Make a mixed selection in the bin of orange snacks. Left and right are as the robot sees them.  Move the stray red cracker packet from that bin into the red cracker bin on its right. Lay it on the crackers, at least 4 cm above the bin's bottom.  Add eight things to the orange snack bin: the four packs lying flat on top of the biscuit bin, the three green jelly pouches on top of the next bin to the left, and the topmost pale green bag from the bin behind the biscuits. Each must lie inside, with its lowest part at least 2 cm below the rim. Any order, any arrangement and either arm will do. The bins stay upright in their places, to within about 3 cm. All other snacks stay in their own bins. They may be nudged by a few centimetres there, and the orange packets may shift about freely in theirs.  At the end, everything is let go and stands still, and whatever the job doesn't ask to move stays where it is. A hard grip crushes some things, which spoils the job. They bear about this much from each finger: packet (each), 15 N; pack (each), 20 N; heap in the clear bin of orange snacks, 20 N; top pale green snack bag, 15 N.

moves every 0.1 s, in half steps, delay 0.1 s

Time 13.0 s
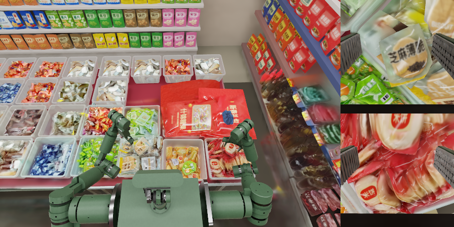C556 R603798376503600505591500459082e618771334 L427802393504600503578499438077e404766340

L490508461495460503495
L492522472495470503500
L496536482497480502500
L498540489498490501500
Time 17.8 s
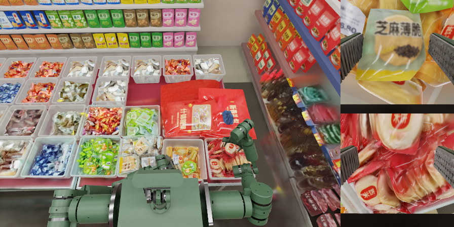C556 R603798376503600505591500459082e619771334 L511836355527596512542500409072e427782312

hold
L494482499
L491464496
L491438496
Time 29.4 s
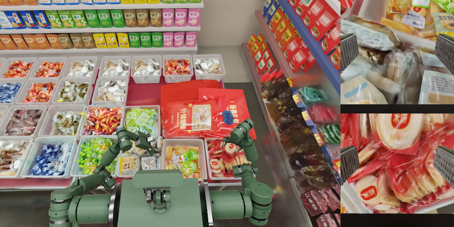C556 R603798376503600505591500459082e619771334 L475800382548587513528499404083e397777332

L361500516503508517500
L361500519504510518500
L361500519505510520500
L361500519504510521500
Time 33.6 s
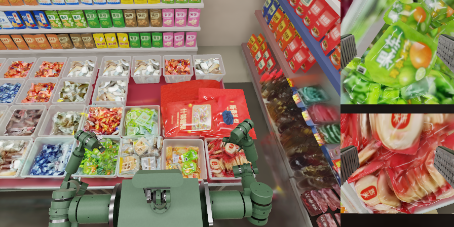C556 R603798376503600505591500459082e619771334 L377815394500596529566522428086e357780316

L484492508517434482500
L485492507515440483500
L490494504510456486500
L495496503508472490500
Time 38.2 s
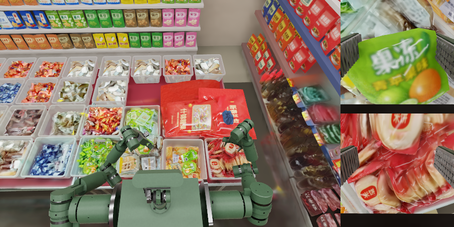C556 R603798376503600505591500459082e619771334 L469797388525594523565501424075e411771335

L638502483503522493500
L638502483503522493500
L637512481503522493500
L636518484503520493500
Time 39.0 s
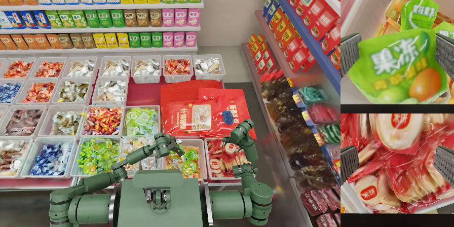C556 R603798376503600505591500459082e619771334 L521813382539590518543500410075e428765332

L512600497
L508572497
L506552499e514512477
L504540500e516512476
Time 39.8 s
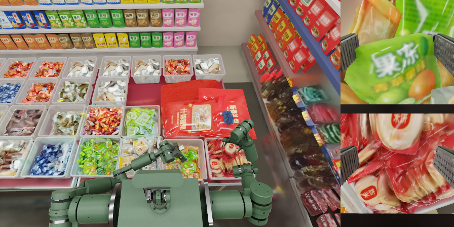C556 R603798376503600505591500459082e619771334 L525836382538591518542500409081e430770326

hold
hold
hold
L493482497
L490466495
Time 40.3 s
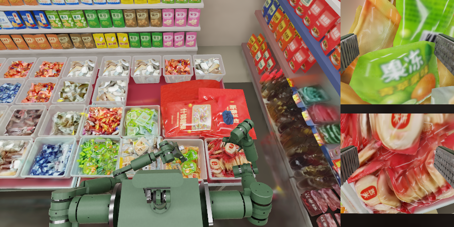C556 R603798376503600505591500459082e619771334 L525835381538591518542500409082e429770326

L485442495
L481422496
L477396498
L476378499
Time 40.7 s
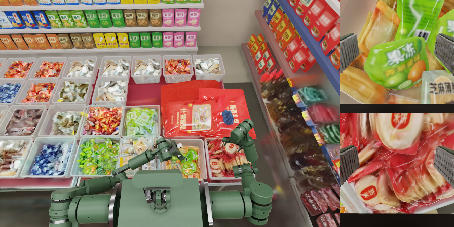C556 R603798376503600505591500459082e619771334 L520821380538591517542500409082e428769327

L444394504500498500500
L410416507498496501500
L385460508498494504500
L372492509496492505500
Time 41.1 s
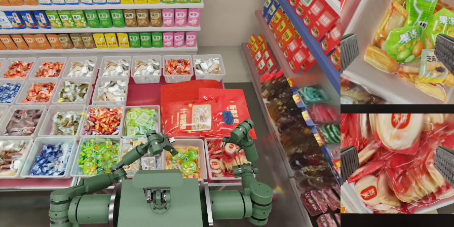C556 R603798376503600505591500459082e619771334 L505801380536592517544499410082e425767332

L366506508494486509500
L367508510493482511500e439516512
L365508511490478514500e446508515
L364506512489474516500
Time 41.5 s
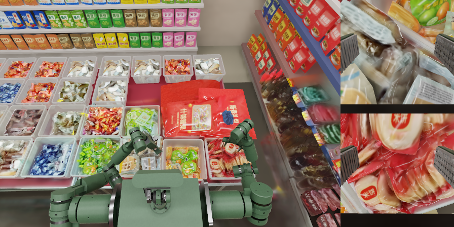C556 R603798376503600505591500459082e619771334 L476802382528595516554498416082e413772334

L379504510491476515500
L390504509492480514500
L423502508496484509500
L452502506499490506500
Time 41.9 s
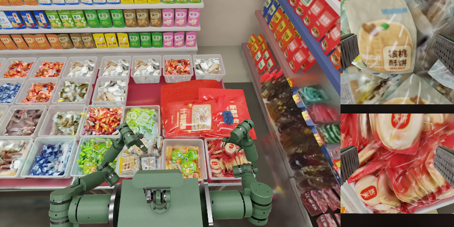C556 R603798376503600505591500459082e619771334 L451803384515598513567499426082e405772336

L476502503499496503500
L494500501
hold
hold
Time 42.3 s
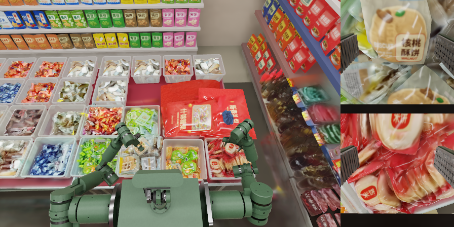C556 R603798376503600505591500459082e619771334 L447804385513598513570500428082e404772336

L498510497495500508500
L497522495491500515500
L496534493487498520500
L495542492485498521500
L498538497491500512500
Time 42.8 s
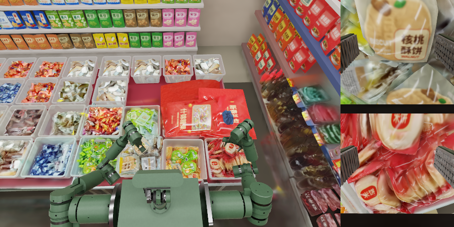C556 R603798376503600505591500459082e619771334 L446809383501600505570503428082e406770337

L500534500
L497528499
L497522499
L500512500500500500495
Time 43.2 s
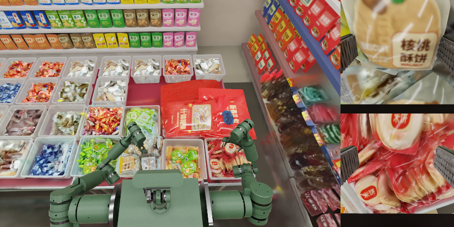C556 R603798376503600505591500459082e619771334 L446816383497600503570504428082e406771337

L499504498500500500495
L500500500500500500495
L500500500498500501495
L500500500500500500495
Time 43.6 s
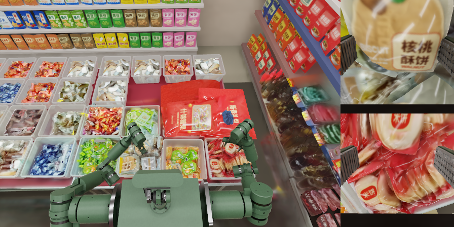C556 R603798376503600505591500459082e619771334 L446817383497600502570504428079e405771336

L500500500500500500495
L500500500500500500495
L500500500500500500507
hold
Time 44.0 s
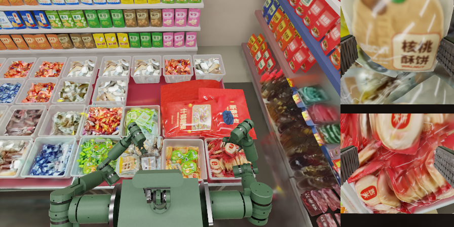C556 R603798376503600505591500459082e619771334 L446817383497600502570504428077e406771337

hold
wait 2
L500488500
L500476500
L506452501502502496500
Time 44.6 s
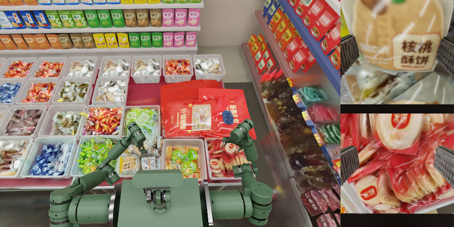C556 R603798376503600505591500459082e619771334 L445815383497600502570504428077e406770337

L510432501504504491500
L539432495506508487500
L566438485507512484500
L594466472508512483500
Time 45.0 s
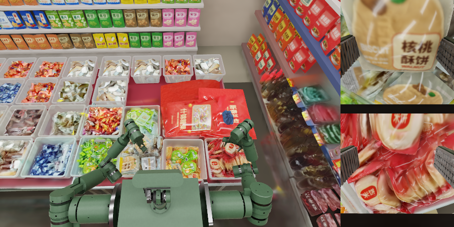C556 R603798376503600505591500459082e619771334 L451802382505600505566501425077e410767338

L614492464510512482500
L623500459509514480500
L624500458509514480500
L624500458510514482500
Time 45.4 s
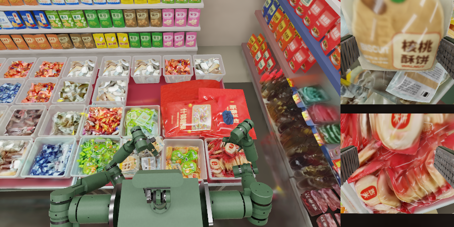C556 R603798376503600505591500459082e619771334 L476800374520597511558498419077e419769334

L624502458510512482500
L624502458513512483500
L624500458513514483500e523504481
L623510459511512484500e520508478
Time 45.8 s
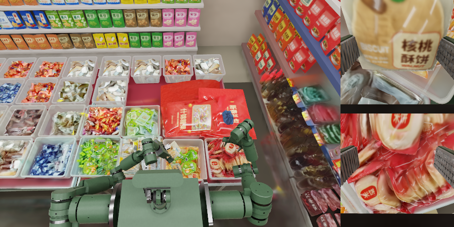C556 R603798376503600505591500459082e619771334 L504800366534592517550498413077e426771327

L619522461511512484500
L594564470509508488500
L568600481506504494500
L543614482
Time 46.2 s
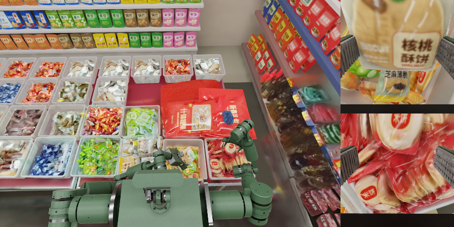C556 R603798376503600505591500459082e619771334 L526809360545587522543500410077e430776318

L522612491
L511588498
L508564497
L506546499e508512464
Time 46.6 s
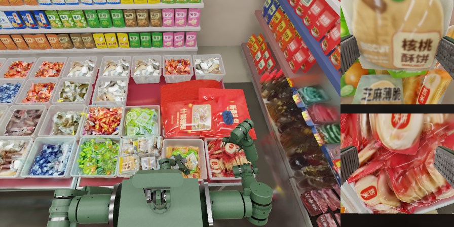C556 R603798376503600505591500459082e619771334 L532829358546586521543500410077e430782308

L504538500e513510461
L502520496499500498514
L499504498500500500508
L500500500500500500507
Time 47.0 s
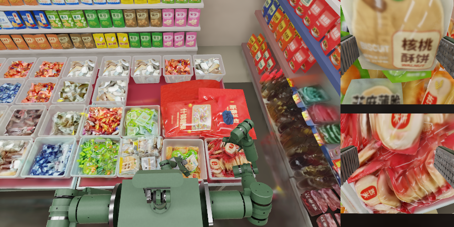C556 R603798376503600505591500459082e619771334 L533836358546586521543500410080e431783303

Le507500489
Le507500489
hold
hold
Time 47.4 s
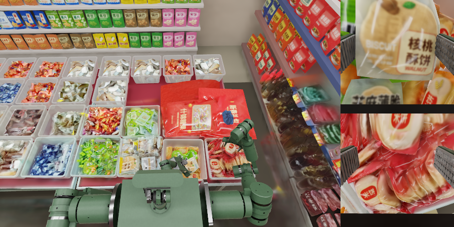C556 R603798376503600505591500459082e619771334 L533836358546586521543500410082e431783302

hold
hold
hold
hold
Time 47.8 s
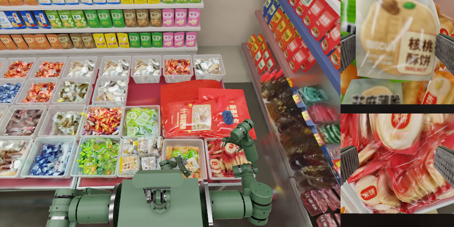C556 R603798376503600505591500459082e619771334 L533835358546586521543500410082e431783302

hold
L493484497
L487470494
L483446492498502497500
L480426491496504493500
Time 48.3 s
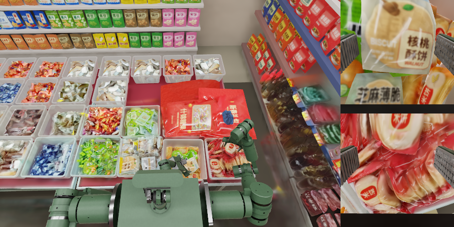C556 R603798376503600505591500459082e619771334 L531830357546586521542499409082e431783302

L479400497493508488500
L477382498489512483500
L447390502490510485500
L419406506494506487500
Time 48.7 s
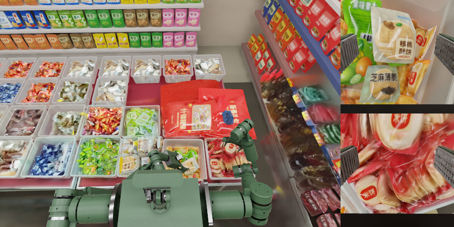C556 R603798376503600505591500459082e619771334 L524809356555583512536490407082e431782305

L395444509501502494500e448516530
L377478511e427526527
L367492514511498507500
L369494513521496511500
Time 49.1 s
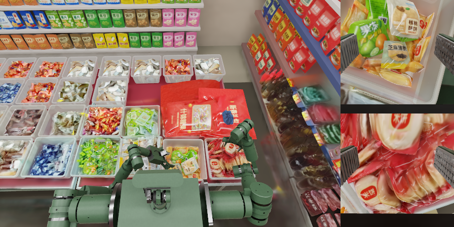C556 R603798376503600505591500459082e619771334 L500799357557581512534490406082e421785310

L383496509527494514500
L395496509532492518500
L444498504520496509500
L487502499e497506488
